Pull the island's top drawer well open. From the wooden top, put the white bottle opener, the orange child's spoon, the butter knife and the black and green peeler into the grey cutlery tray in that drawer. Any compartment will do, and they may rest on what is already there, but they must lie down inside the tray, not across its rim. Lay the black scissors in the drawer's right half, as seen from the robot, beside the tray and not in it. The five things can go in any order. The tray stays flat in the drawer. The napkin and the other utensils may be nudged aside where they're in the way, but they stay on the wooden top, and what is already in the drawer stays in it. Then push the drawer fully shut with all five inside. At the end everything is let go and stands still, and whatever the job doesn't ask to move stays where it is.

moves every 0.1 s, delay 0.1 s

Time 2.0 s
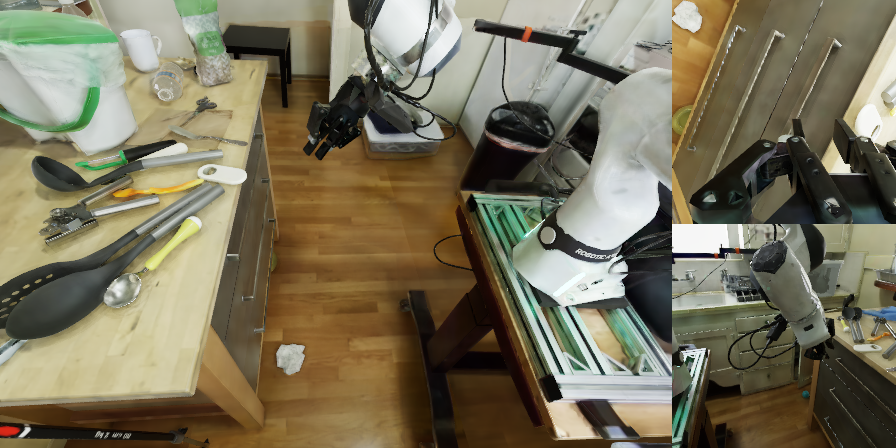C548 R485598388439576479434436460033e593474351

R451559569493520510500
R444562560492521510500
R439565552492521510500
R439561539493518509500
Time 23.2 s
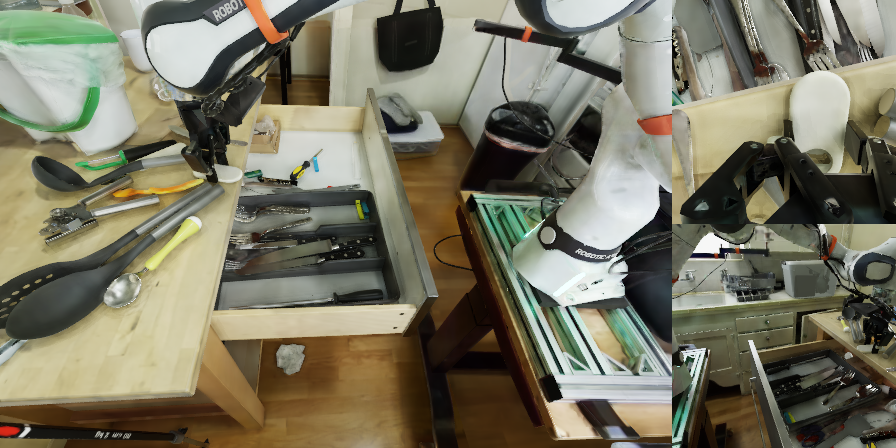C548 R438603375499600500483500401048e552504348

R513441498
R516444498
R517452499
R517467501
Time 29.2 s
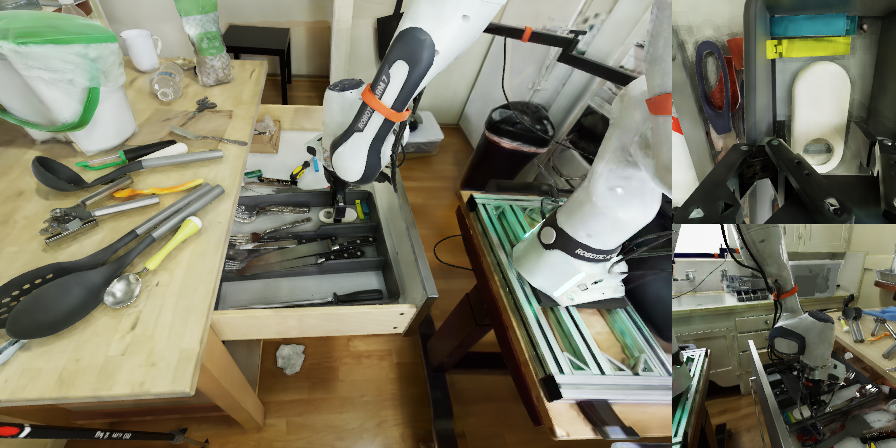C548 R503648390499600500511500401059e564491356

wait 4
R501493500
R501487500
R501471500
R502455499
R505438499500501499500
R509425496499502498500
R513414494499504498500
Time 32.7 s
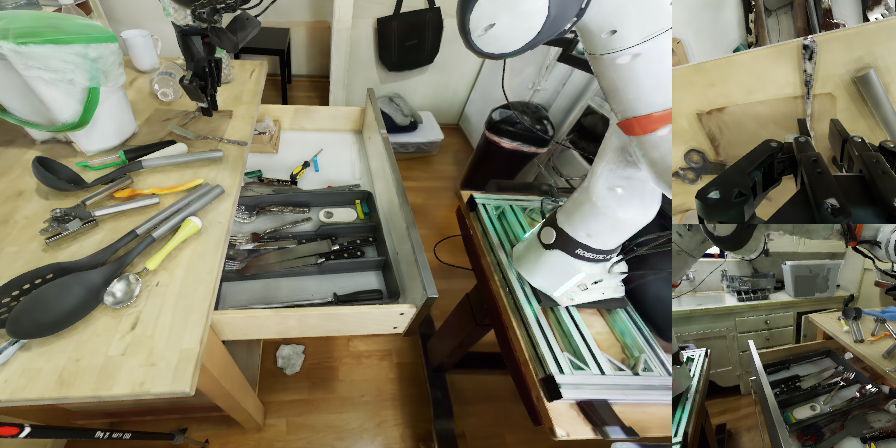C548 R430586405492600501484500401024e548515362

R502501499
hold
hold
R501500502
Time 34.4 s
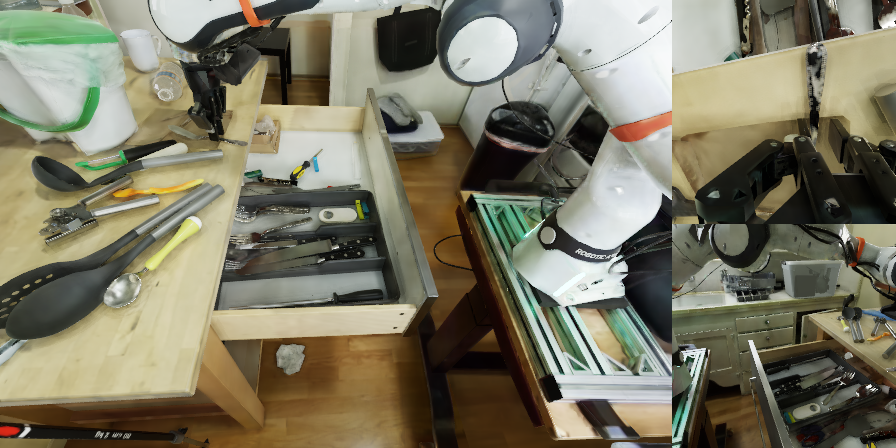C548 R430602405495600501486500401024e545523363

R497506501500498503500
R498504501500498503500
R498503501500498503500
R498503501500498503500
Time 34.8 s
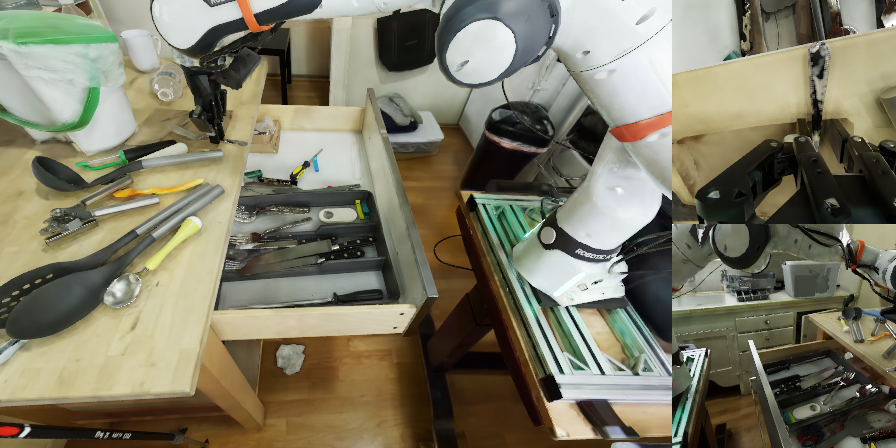C548 R430603405495600501486500401024e545523363

R498502500500497502500
R498502500500497502500
R499502500500498502476
R500501500500499501476
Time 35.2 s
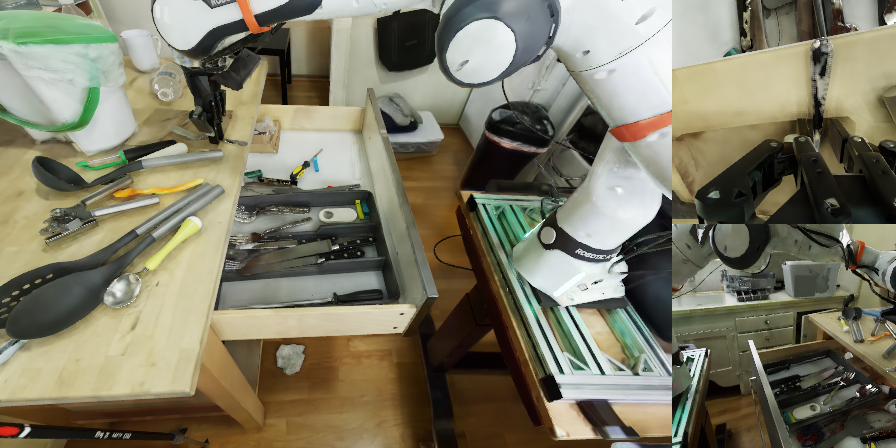C548 R429604406494600501488500401022e545523363

R502500499500500500479
R503500498500500500489
R503500498500500500493
R503500498500500499493
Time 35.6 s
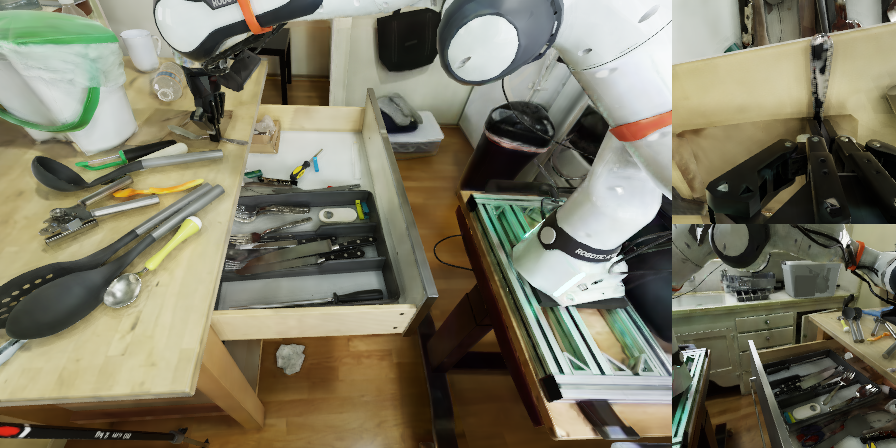C548 R429604406492600501488500401007e545522363

R502500498500500499493
hold
hold
hold
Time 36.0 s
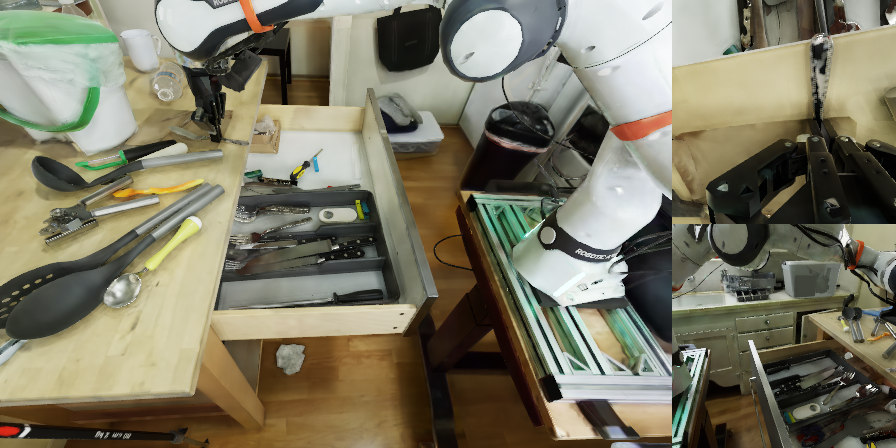C548 R429604406493600501488500401007e545522363

hold
hold
hold
hold
hold
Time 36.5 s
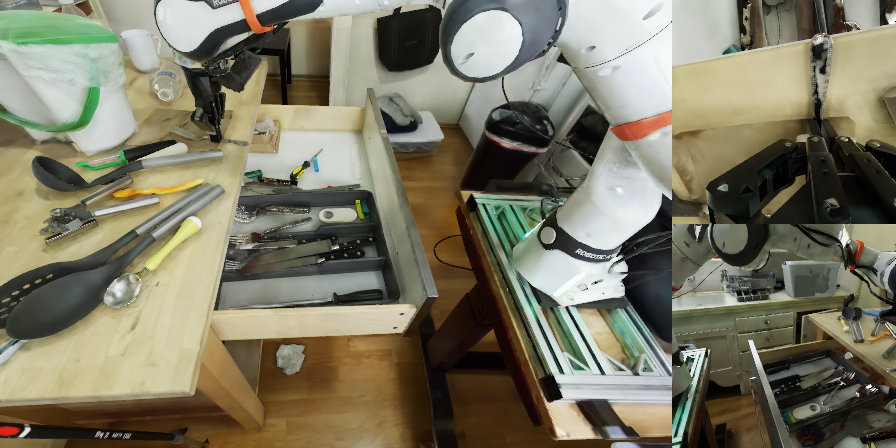C548 R429604405493600501489500401007e545522363

hold
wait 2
R502495501
R502491501
R503477500
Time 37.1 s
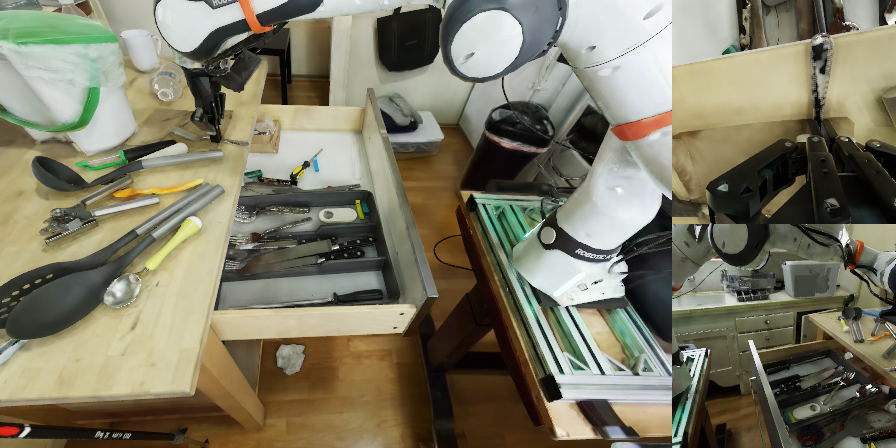C548 R429603405493600500489500401007e545521362

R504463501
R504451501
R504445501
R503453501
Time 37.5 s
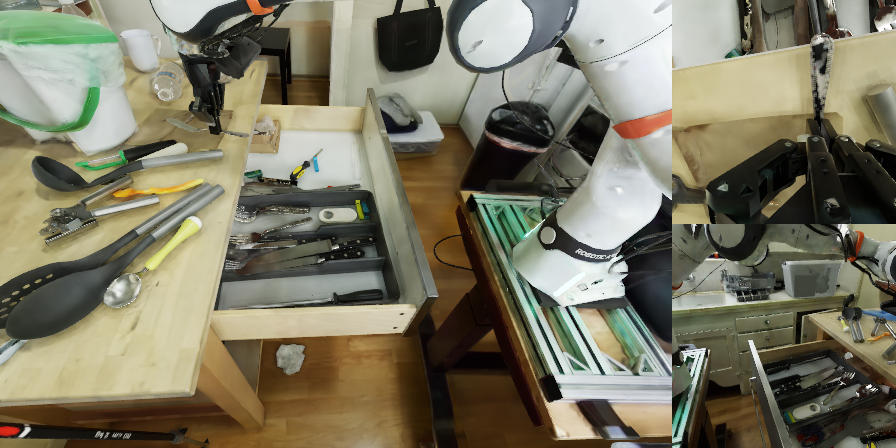C548 R431593404494600500489499401007e547517362

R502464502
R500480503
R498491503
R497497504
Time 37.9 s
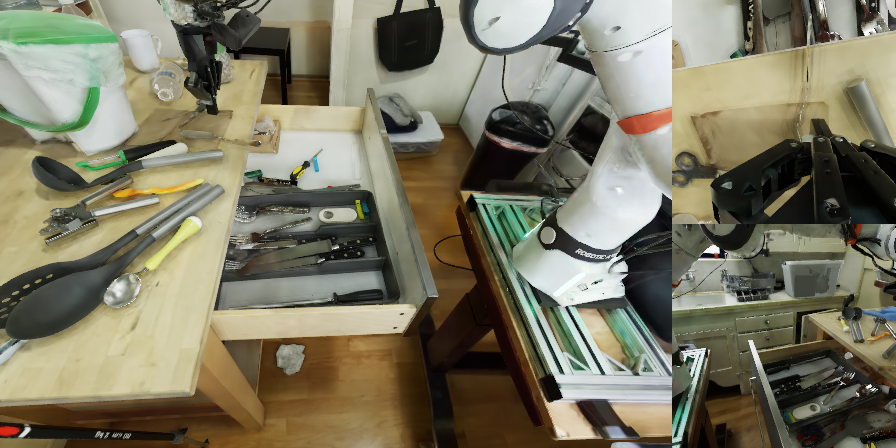C548 R432585404494600500489499401000e548514362

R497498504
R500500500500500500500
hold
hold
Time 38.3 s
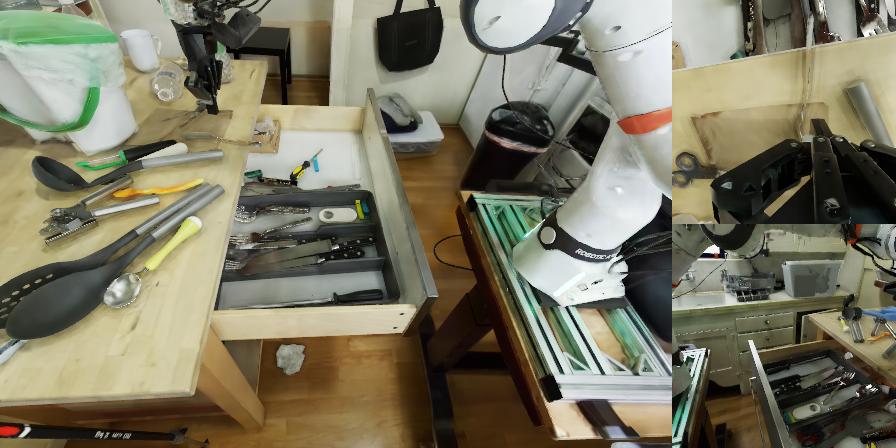C548 R432585404494600500489499401000e549514362

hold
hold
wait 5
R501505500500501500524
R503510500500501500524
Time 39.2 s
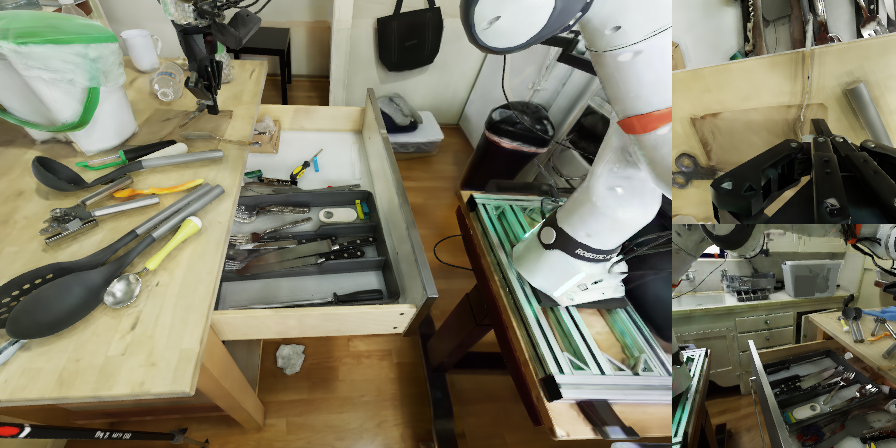C548 R432585404494600500489499401003e548514362

R509524500501503499521
R513535499501504499512
R512539499501504499500
R511536498501503500500
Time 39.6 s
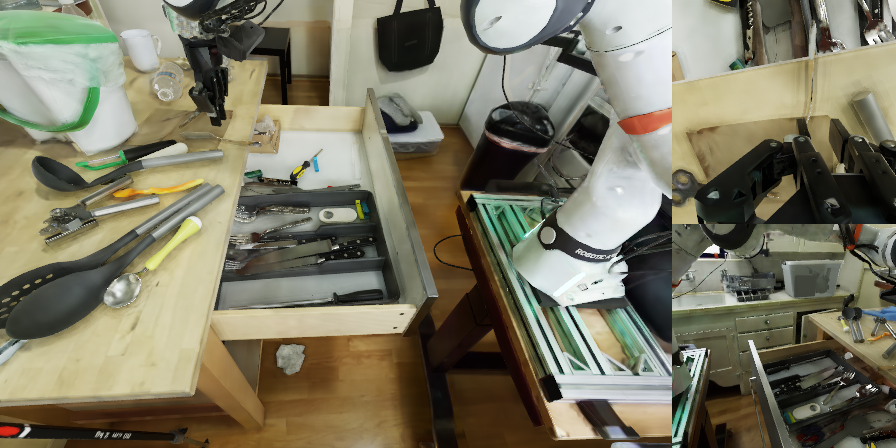C548 R436596404497600500487499401025e548513361

R507528499
R504521499
R502513500
R501508500
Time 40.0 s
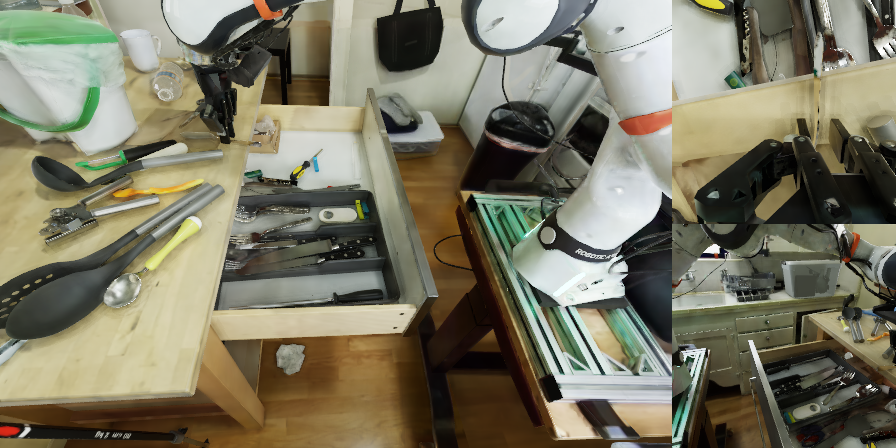C548 R437603403498600500486500401025e548513360

R499503500
hold
R498498499
R498498499
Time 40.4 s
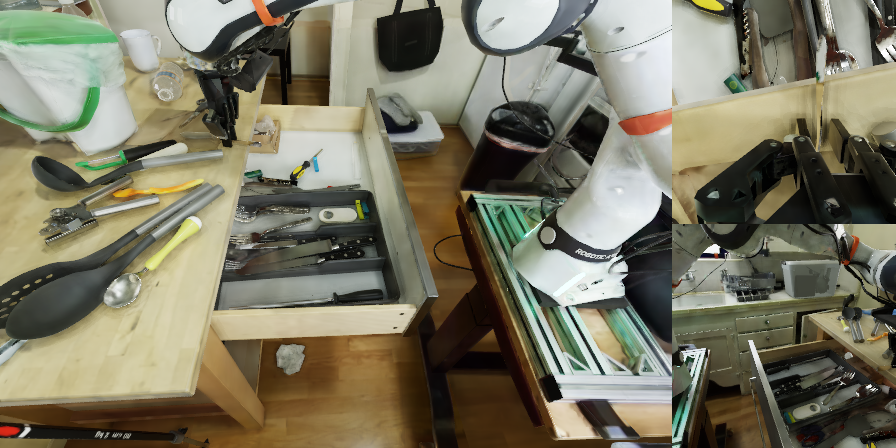C548 R437604404498600500486500401025e548513360

R498498499
hold
R500499499500501501476
R501499500500501500476
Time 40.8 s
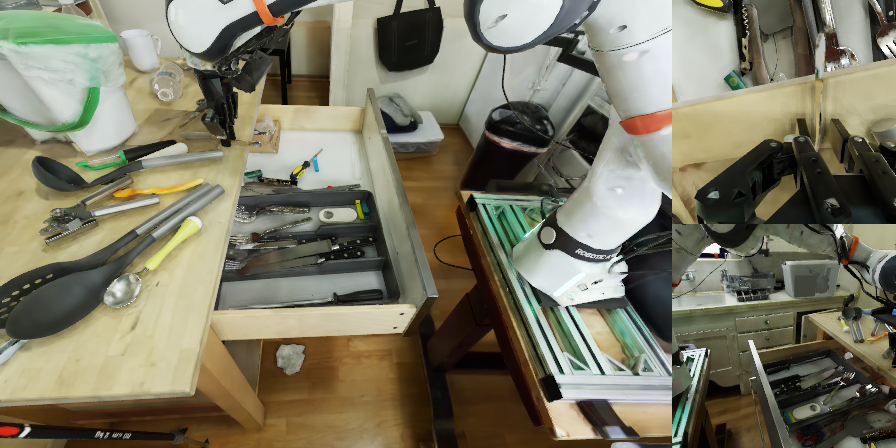C548 R437603403496600501485500401022e549512360

R501500500500500500479
R500500500500500500488
hold
hold
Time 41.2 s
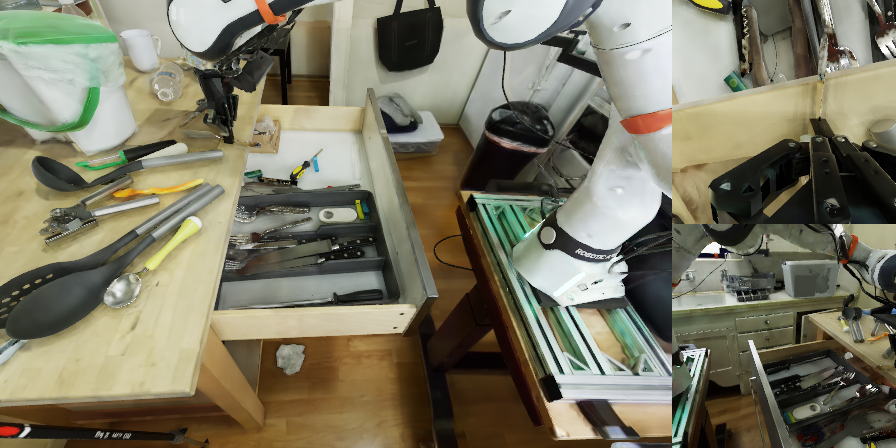C548 R437603403496600501485500401003e549512360

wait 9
R500496500
R500491500
R502477499
R503464498
R506453497
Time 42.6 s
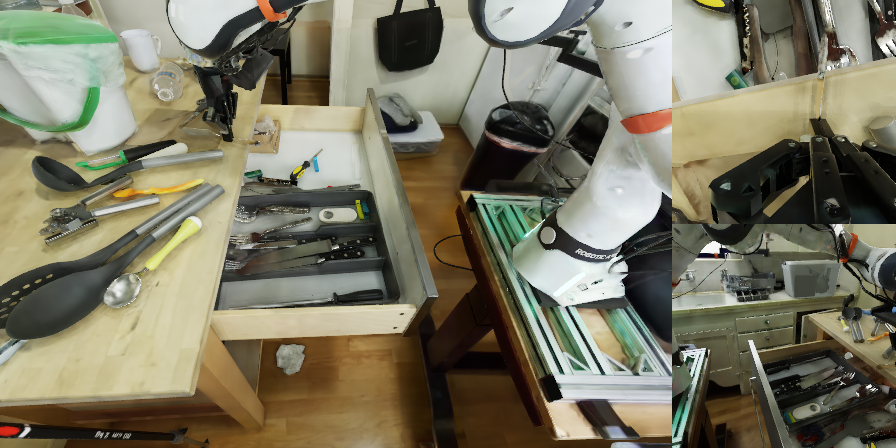C548 R436598404494600502485501401003e550509360

R510448496
R510457496
R510468496498500497498
R508483497499500497498
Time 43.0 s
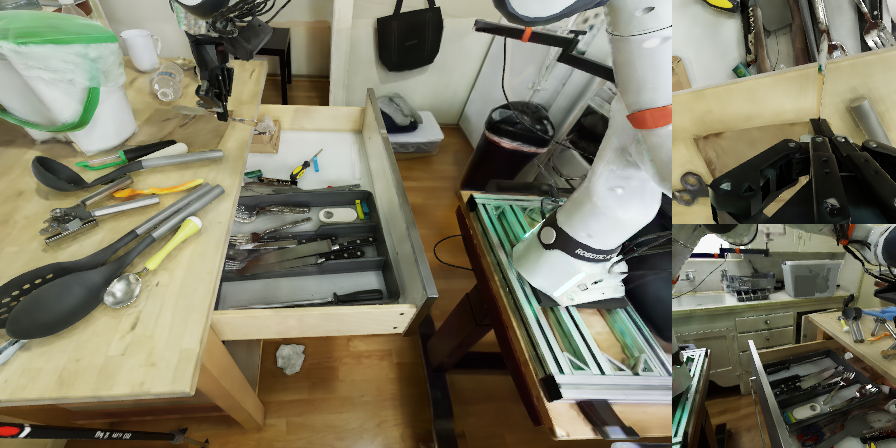C548 R437586403494600502485501401003e553506359

R506494498499500497498
R505499499499500497498
R505500499499501497498
R505500499499501497498
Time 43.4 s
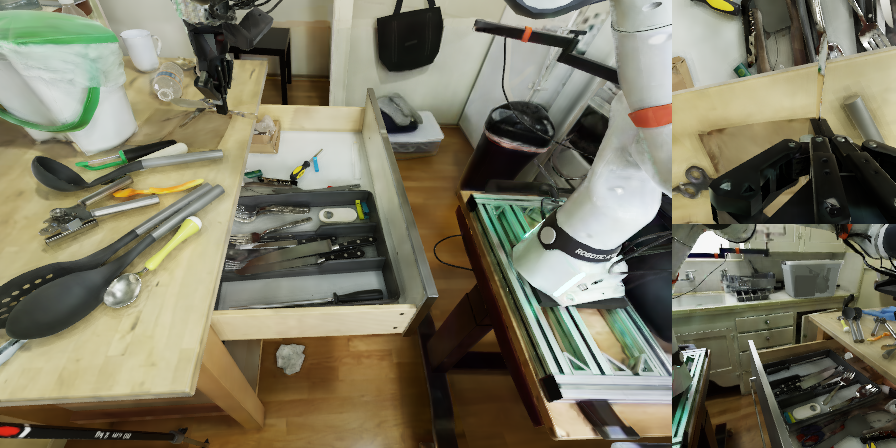C548 R438584403494600501485501401003e553504359

R505500499499500497498
R503499500
hold
hold
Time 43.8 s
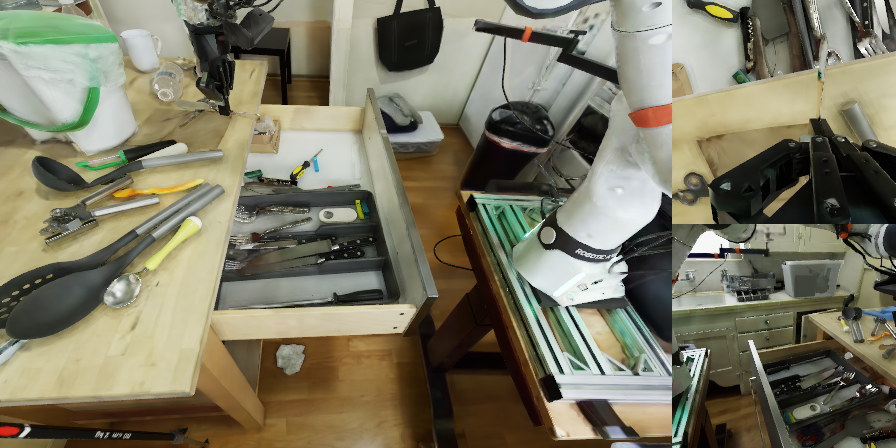C548 R439584402496600500485500401003e553504359

R498501502
R498502503
R498503503
R499502502
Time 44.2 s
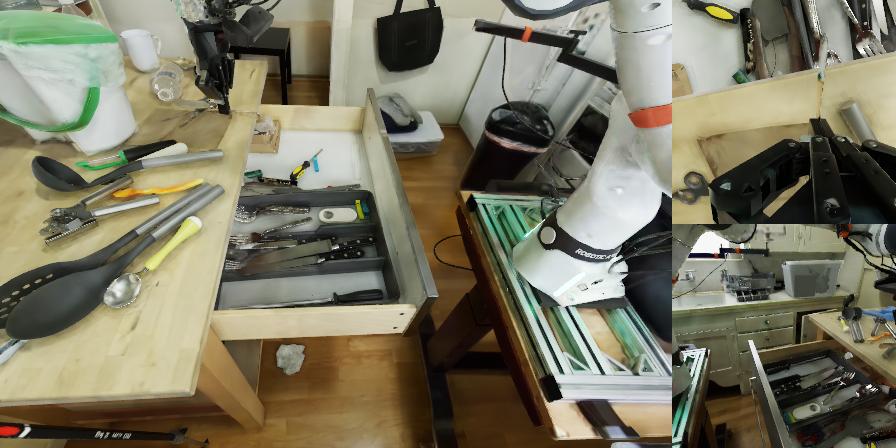C548 R439584403496600501485500401003e553505359

hold
hold
hold
hold
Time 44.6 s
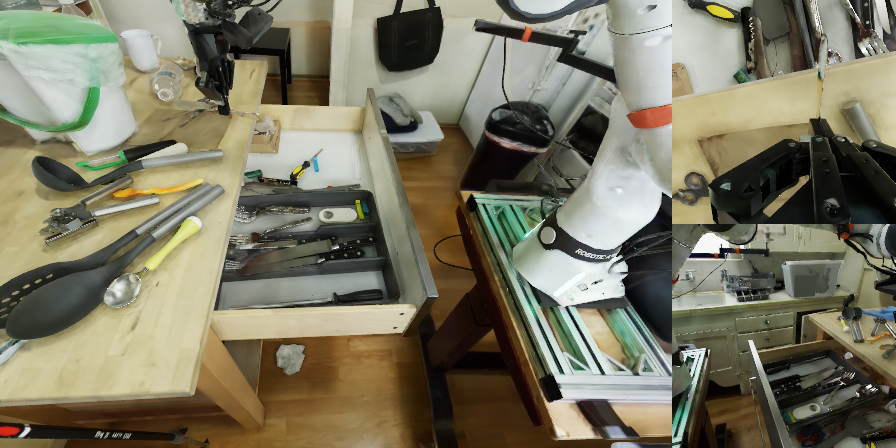C548 R439584403496600501485500401003e553505359

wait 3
R504500494
R508500488
R519501471498498500498
R531501456497498500498
R544499437497497501498
R554498424496496502498
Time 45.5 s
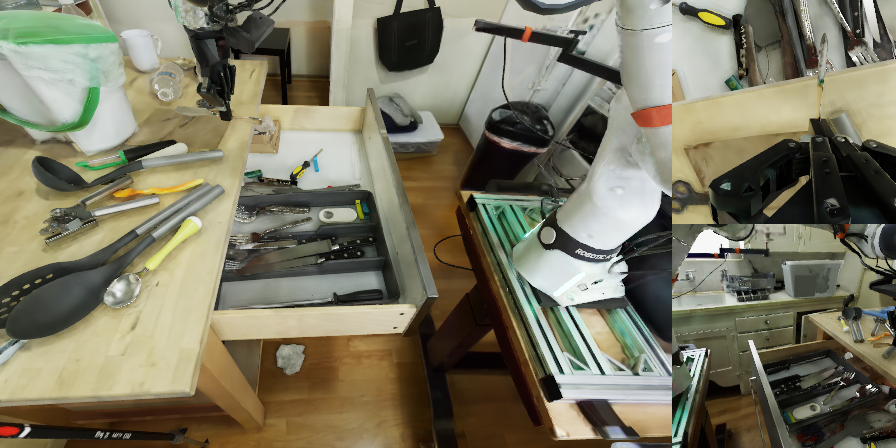C548 R444585392498600498488498401003e558498354

R563498416496496502498
R569499412495496503498
R571500413495496503498
R572500414496497503498
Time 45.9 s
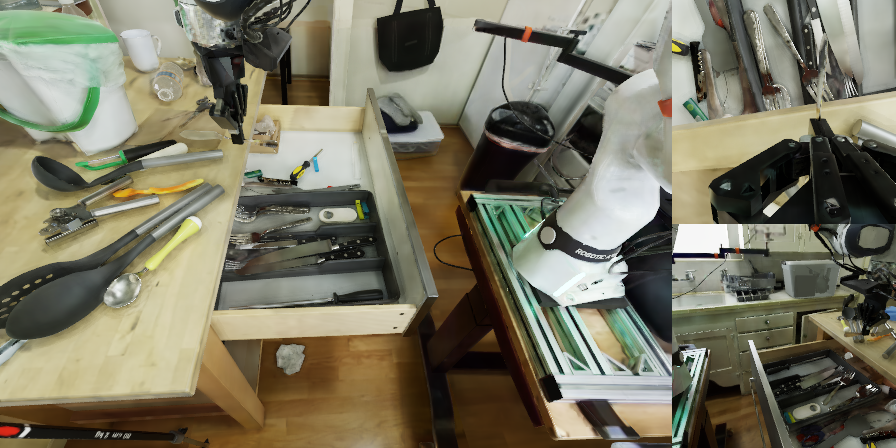C548 R456585371499600494493494400003e569486348

R572501416496497503498
R570503418496497504498
R565516425496496504498
R560529432496496504498
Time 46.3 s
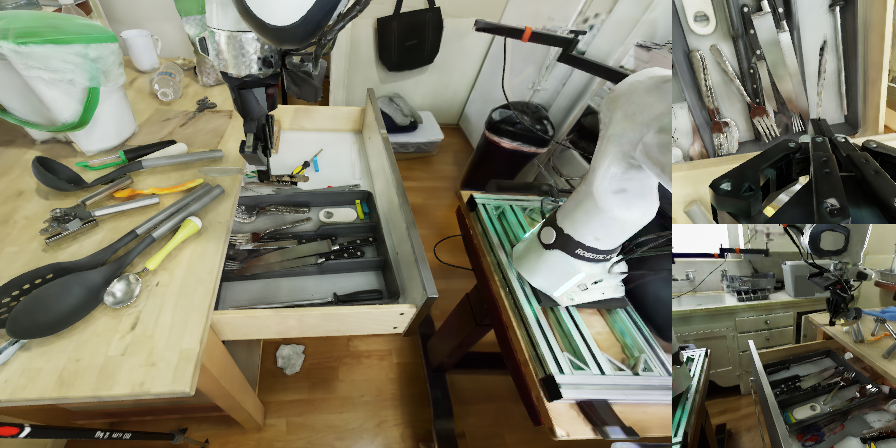C548 R473587346500599489498489401003e582477343

R546553450495497504498
R533571465494497504498
R520585482494497504498
R510593493494497504498
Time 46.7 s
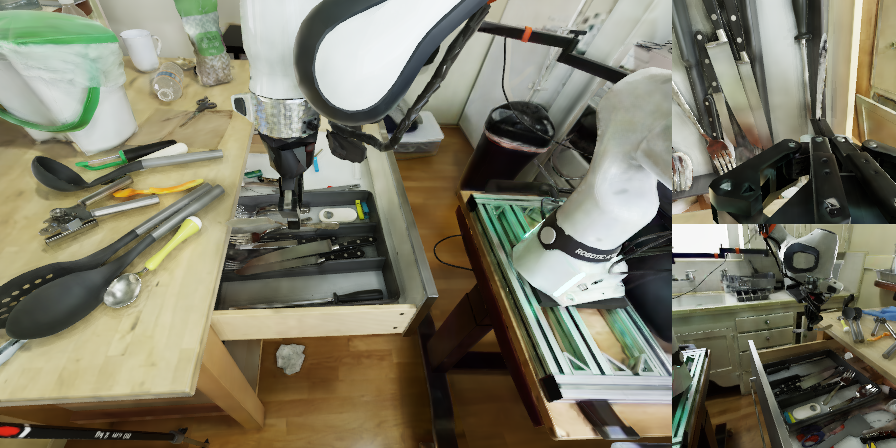C548 R485603333500599485503485401003e584476341

R503592498496498503498
R499588500497499503498
R496579500498499503498
R494571499498500503498
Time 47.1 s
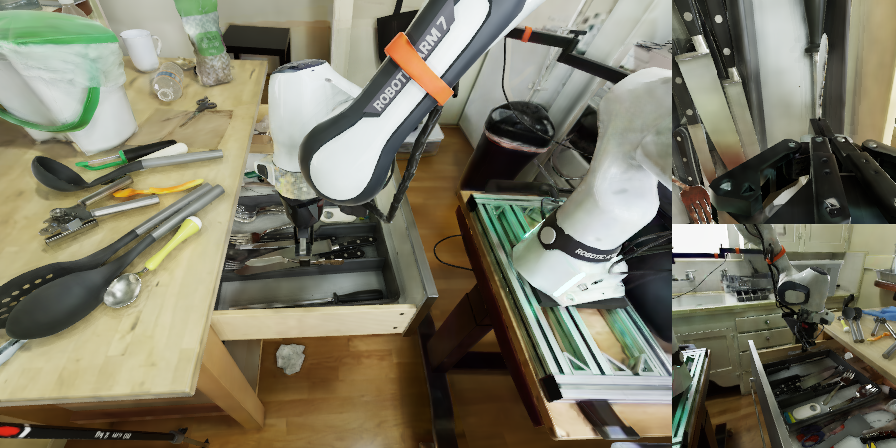C548 R487630333500598482506482402003e571484340

R492555498499500503498
R491543498499501504498
R491531498499501504498
R491523498499501504498
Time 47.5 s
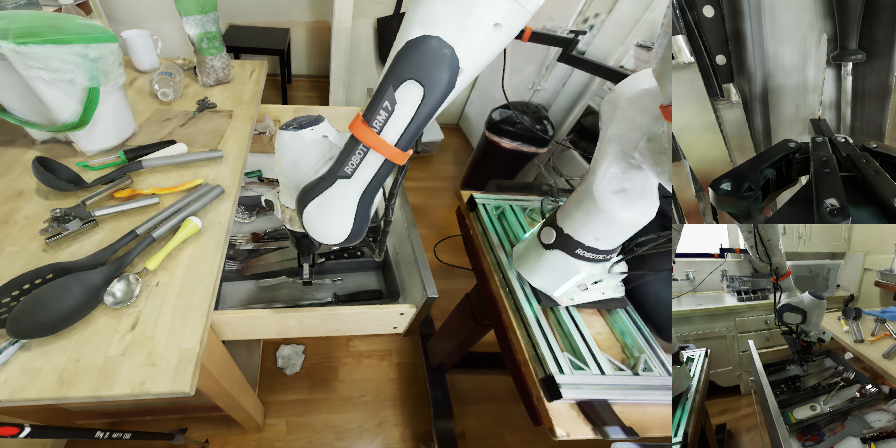C548 R487647333501598482507482402003e561493341

R492514499499501504498
R493507499499502504498
R494502499499502503514
R495500499499502503513
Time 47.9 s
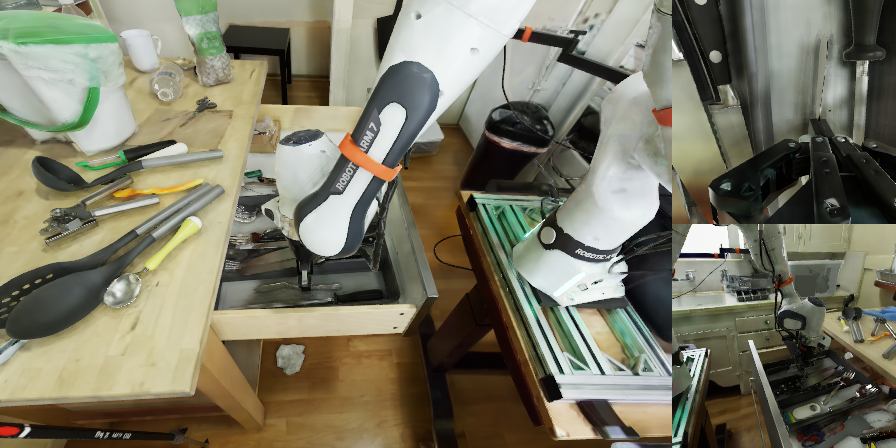C548 R486649333500598482507482402004e558495341

R496499499499501503511
R497499499499501503500
R498500499499501503500
hold
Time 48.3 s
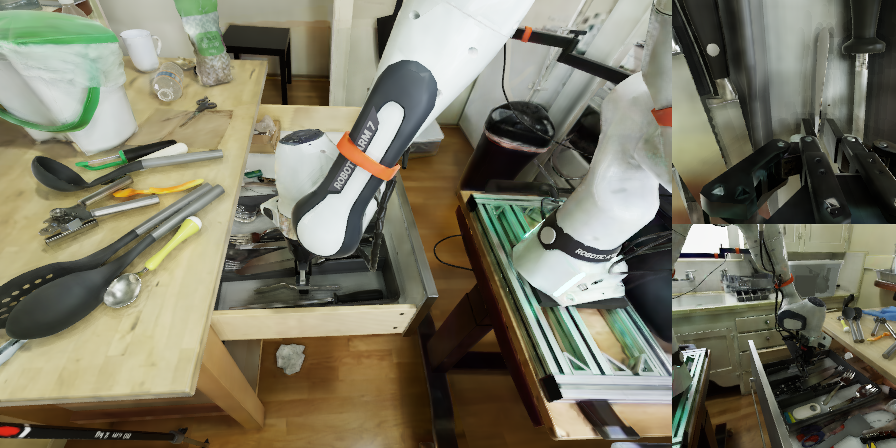C548 R485649332498598481506481402016e558496341

R502501500
R504501500
R504500500
R503499500
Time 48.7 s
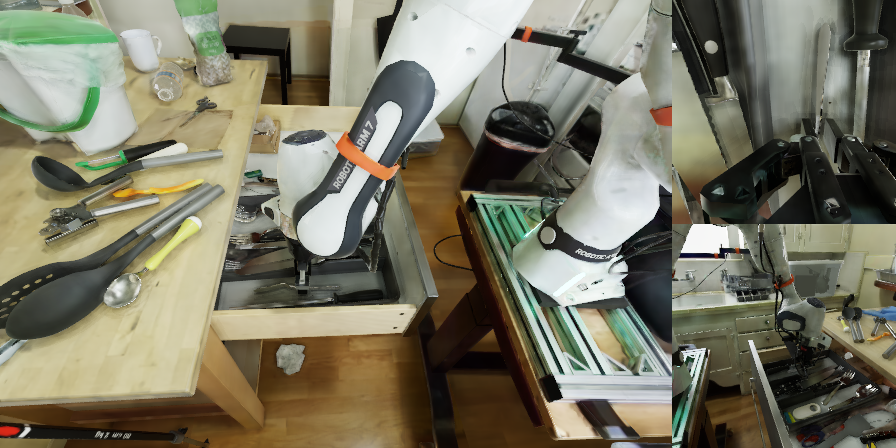C548 R485650332497598481506481402016e558496342

R501498500
R501498500
R500498500
R500498500
R500498500
R500498500
R500498500
R500498500
R501498500
hold
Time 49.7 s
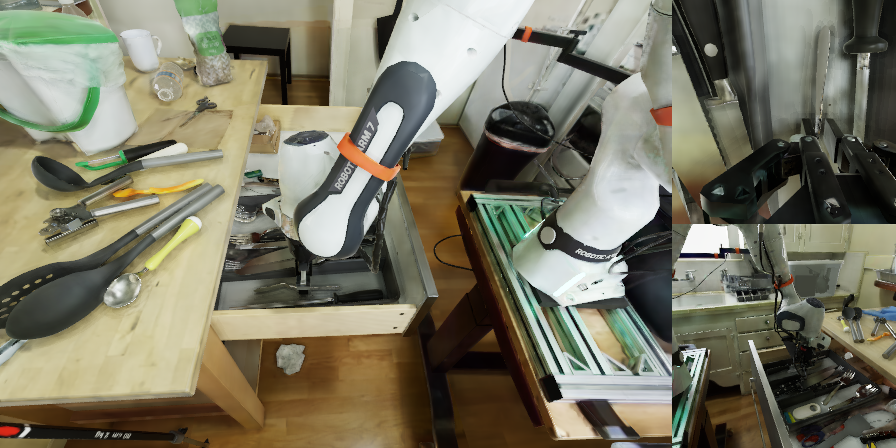C548 R485649332497598481506481402016e558496342

hold
hold
hold
hold
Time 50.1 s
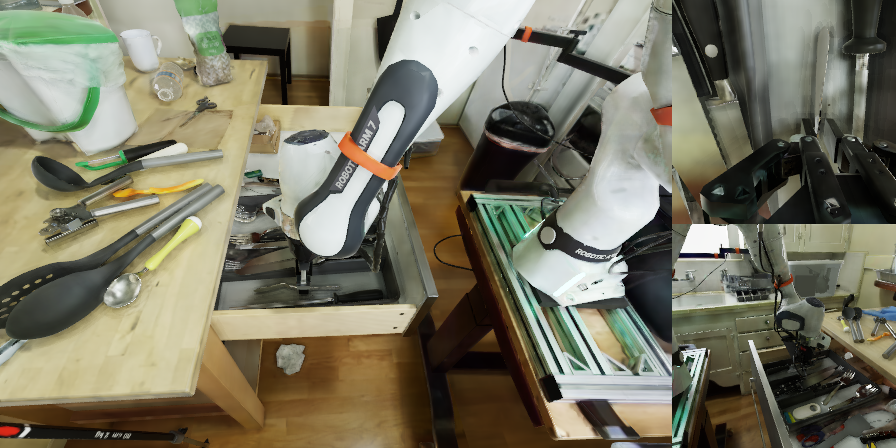C548 R485649332497598481506481402016e559495342

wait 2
R500493500
R500487500
R500469500
R501453500
R503435500500498501500
R505421501501496503500
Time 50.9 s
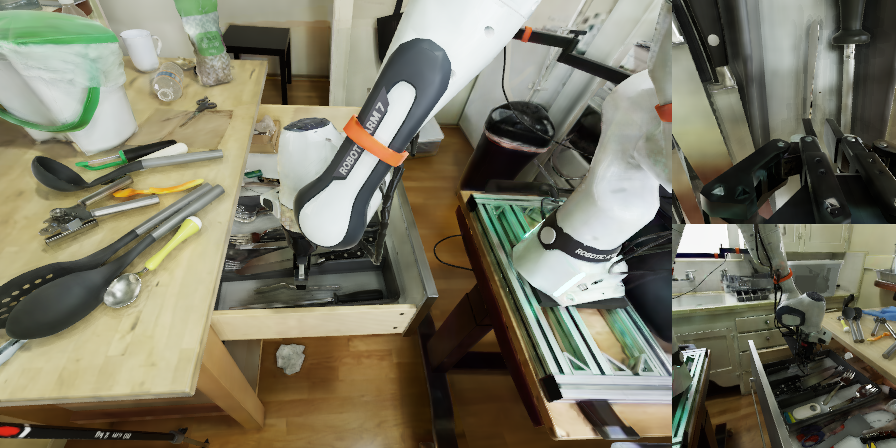C548 R483637332494598480508480402016e567488342

R508411502502494505500
R511405502502493507500
R506404506503492508500
R500405511503490509500
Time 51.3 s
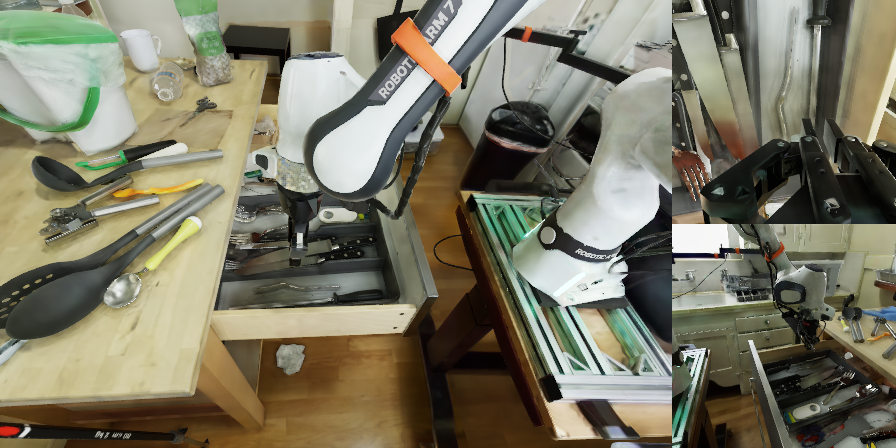C548 R482613332486597480515482403016e581478342

R483419525503489511524
R467432537503488512524
R450458550503488511521
R436477557503489509512
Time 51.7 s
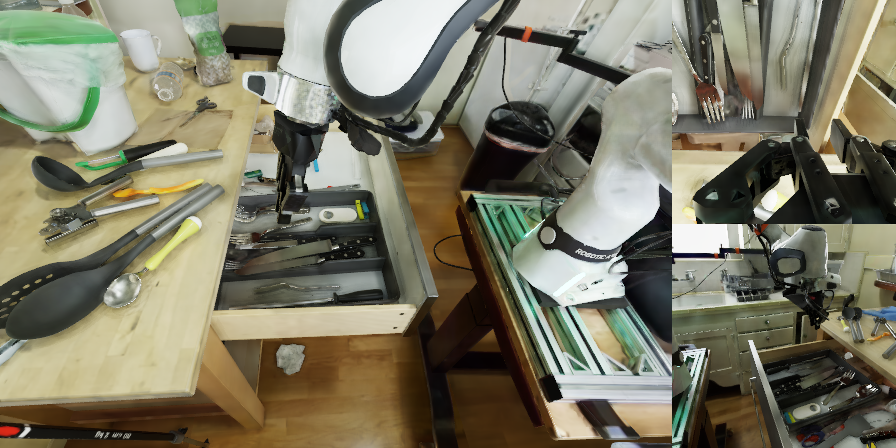C548 R473588342473594481529489405038e592473344

R424492559502489509500
R416502558501489508500
R411508557501489508500
R409509557501489508500
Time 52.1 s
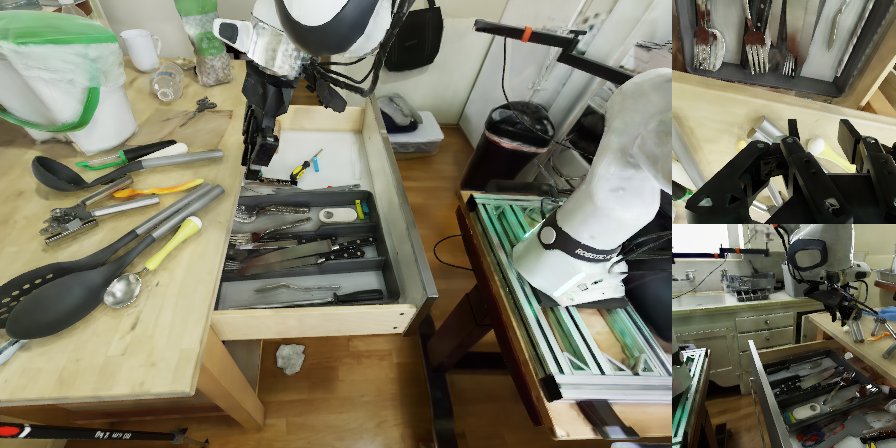C548 R456584357465592480538495408040e584477347

R408508557500489509500
R408507557500489509500
R407506556499489509500
R407506556499489510500
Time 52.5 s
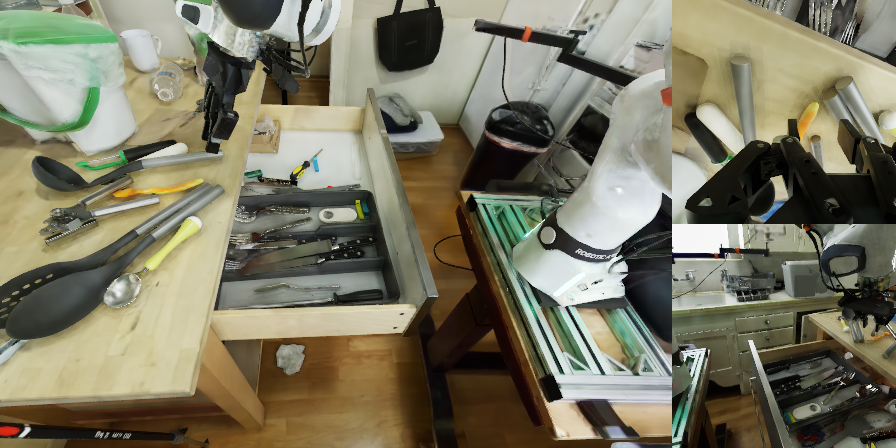C548 R434583375458588479547501411040e568488355

R413507550499490509500
R419509546499491509500
R436510533499492507500
R450510523499494505500
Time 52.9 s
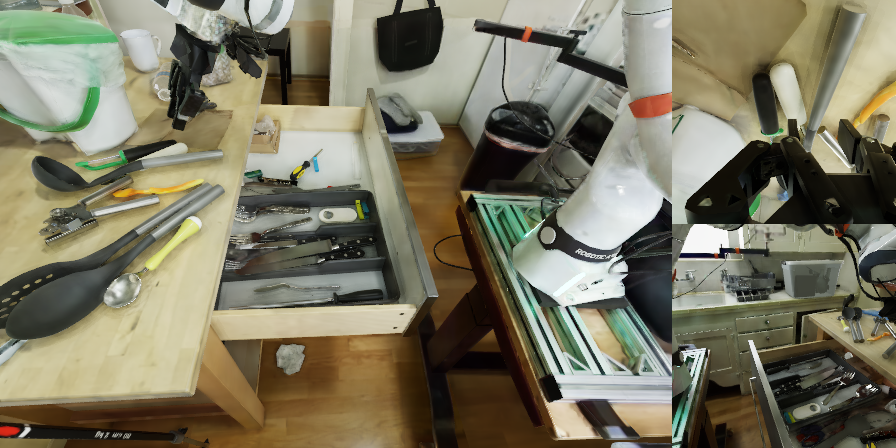C548 R414582390451584476553506415040e556503363

R466510512499495503500
R478509505499497501500
R486508501
R492508500
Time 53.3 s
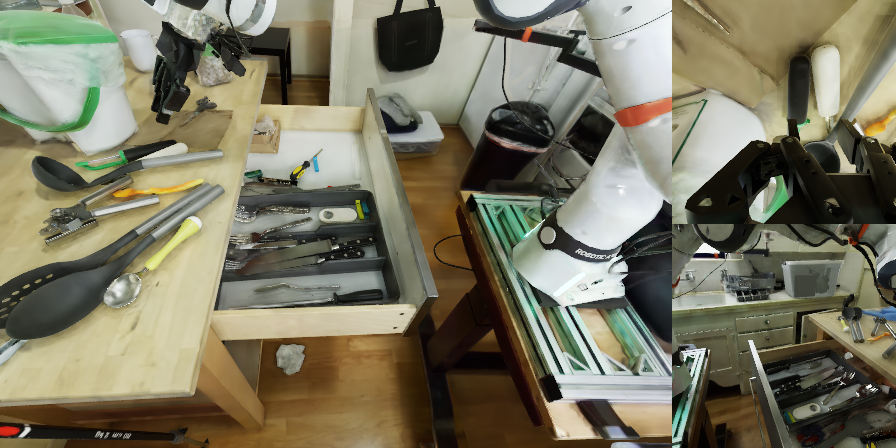C548 R407583393449582475554508417040e551512366

R495509499
R497510499
R497509501
R497505502
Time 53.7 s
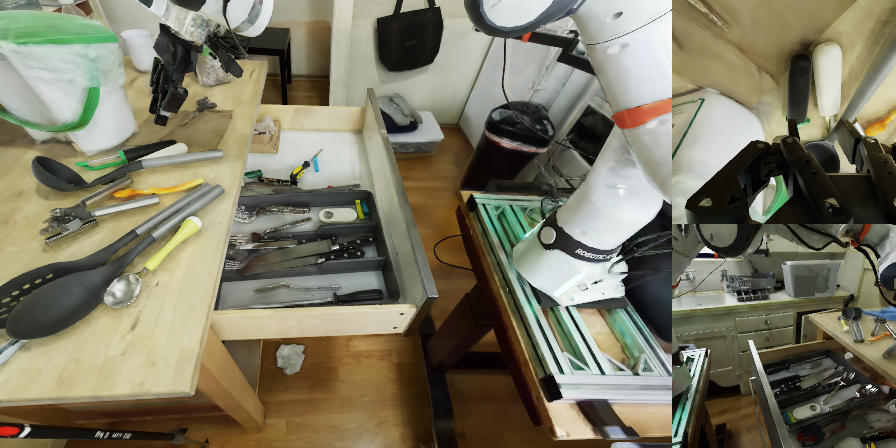C548 R406585392450582473556507417040e549515367

R498501502
R499498501
R500497500
R501498500
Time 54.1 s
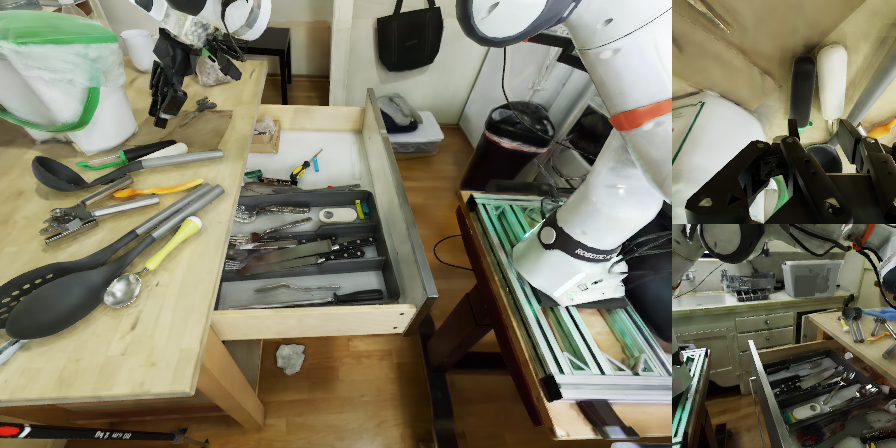C548 R406585393450582473556507418040e549517367

hold
R502501500
R502501500
R502501499
